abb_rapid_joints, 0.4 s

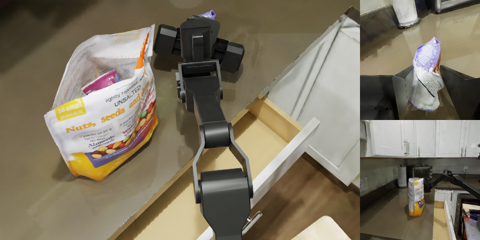R joints -29 156 117 12 9 17, 601 -361 57, 69 -56 -46, -69 -70 -19, 41. Camera 60 66 988, 37 -26 -89, -57 -82 0
MoveAbsJ [-28.8,156.3,117.2,11.6,8.9,16.9], vmax, fine, tool0;
g_MoveTo 41.2;

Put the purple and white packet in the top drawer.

MoveAbsJ [-28.7,156.3,117.5,11.5,9.1,16.9], vmax, fine, tool0;
g_MoveTo 35.1;
